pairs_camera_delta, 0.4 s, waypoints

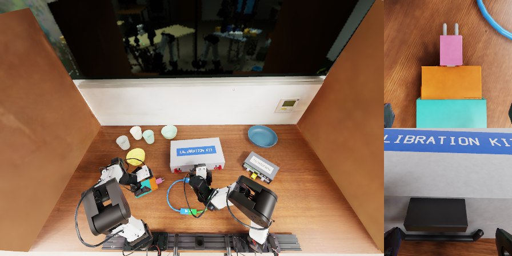R 46 249 865, -4 -41 91, 100 -9 1, 75. L -252 303 825, 51 40 76, 40 67 -63, 92. Camera 878, -2 -68 -74

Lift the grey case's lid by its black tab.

R: position x=-9 y=-15 z=+2 rotation rx=+1.3 ry=-1.5 rz=+1.3 grip=+1 | L: grip=-1
